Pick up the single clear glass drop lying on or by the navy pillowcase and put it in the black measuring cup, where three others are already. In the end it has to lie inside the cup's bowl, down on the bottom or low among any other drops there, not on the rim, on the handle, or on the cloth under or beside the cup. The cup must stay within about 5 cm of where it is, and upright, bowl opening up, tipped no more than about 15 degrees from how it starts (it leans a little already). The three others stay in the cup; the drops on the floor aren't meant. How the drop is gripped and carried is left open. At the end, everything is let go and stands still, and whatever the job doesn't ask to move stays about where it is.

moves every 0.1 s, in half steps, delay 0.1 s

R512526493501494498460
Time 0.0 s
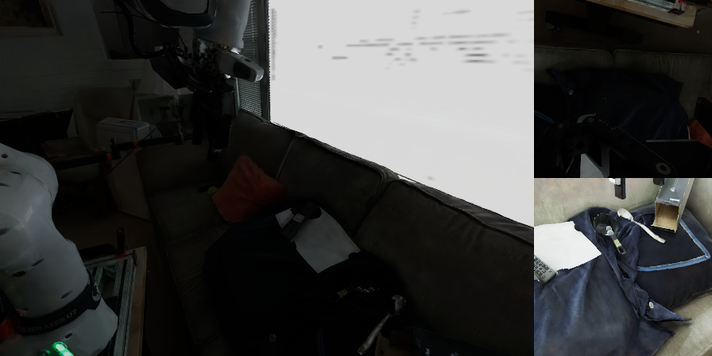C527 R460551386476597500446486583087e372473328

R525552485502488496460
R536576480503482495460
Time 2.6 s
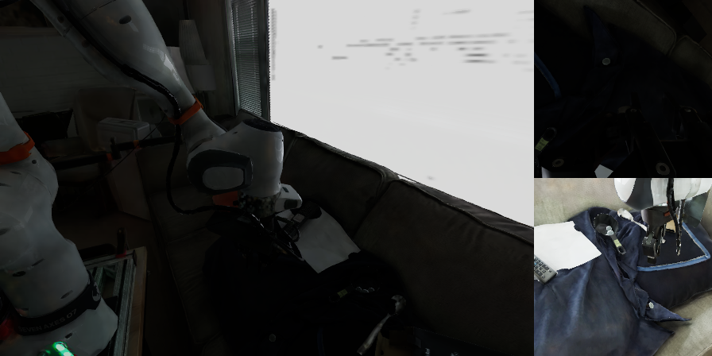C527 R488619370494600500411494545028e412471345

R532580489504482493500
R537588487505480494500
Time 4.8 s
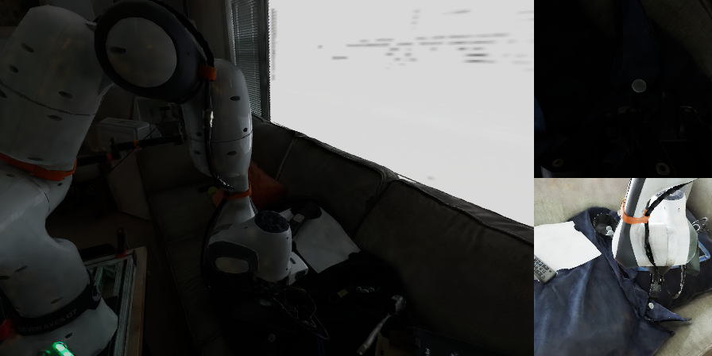C527 R496665365499600503403499526028e456498356

R514510503
R514504503
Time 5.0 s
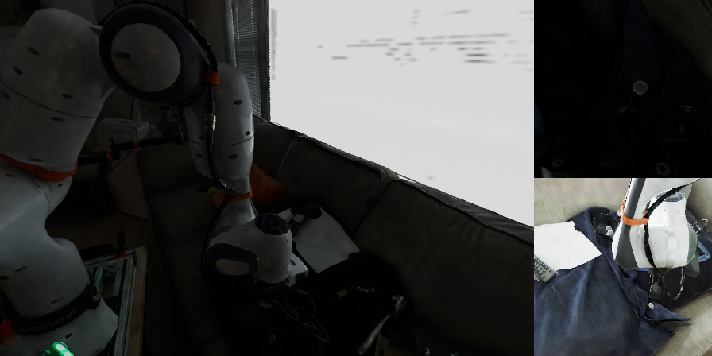C527 R496666365499600503403499526028e457499356

R513502502
R513500502
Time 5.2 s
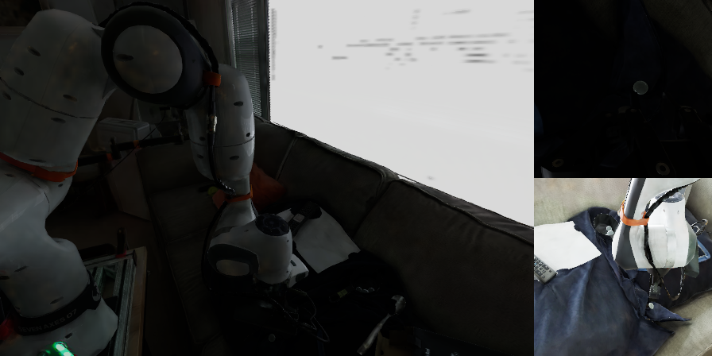C527 R497666366499600503403499526028e457500356

R512502499
R510502498
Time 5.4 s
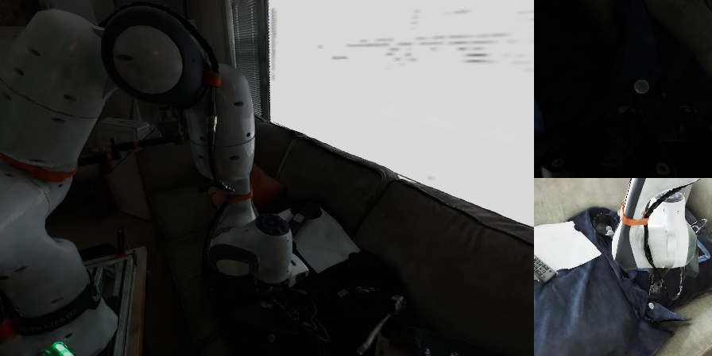C527 R497666366500600503403499525028e458500355

R507502499
hold
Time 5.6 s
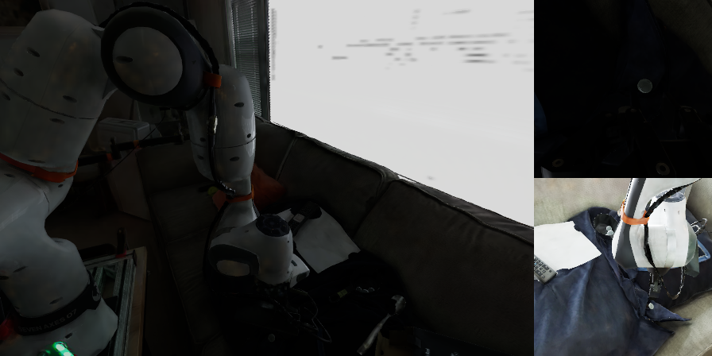C527 R498666366500600503403499525028e458500355

hold
hold
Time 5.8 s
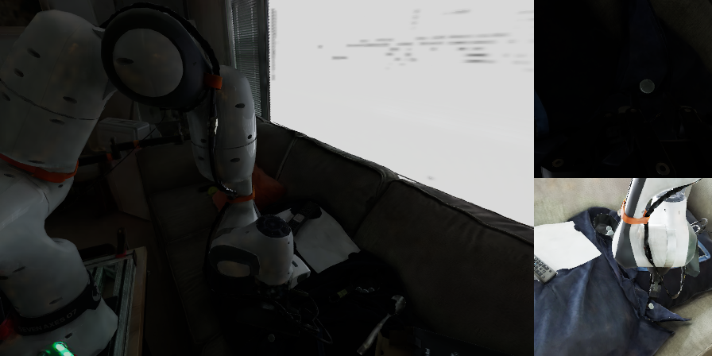C527 R498666365501600504403500525028e458500354

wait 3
R494518499
R492532498
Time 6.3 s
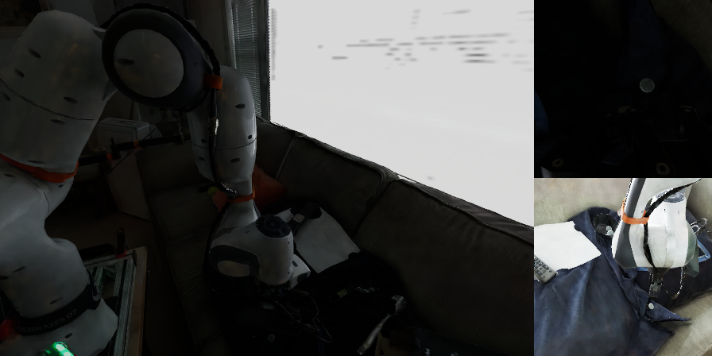C527 R498667366501600504403500525028e458501355

R489538499
R492540498
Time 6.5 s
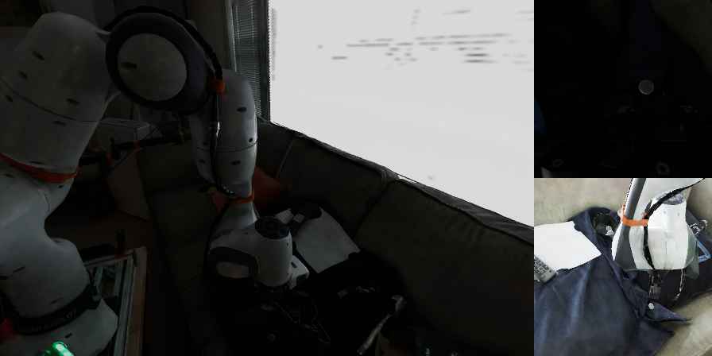C527 R497668366501600504403500525028e459502355

R498538499
R502532501
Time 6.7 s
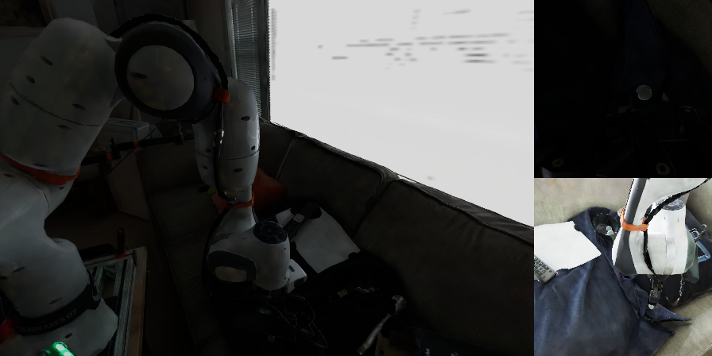C527 R496671365501600503403500525028e461504355

R502528501
R502524501
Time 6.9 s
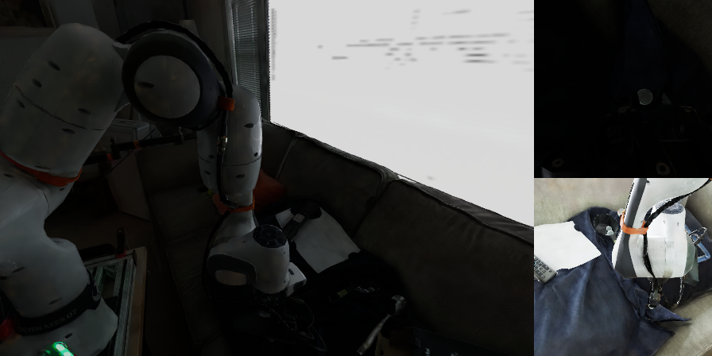C527 R496673365501600503403500525028e462506355

R502520501
R502518501
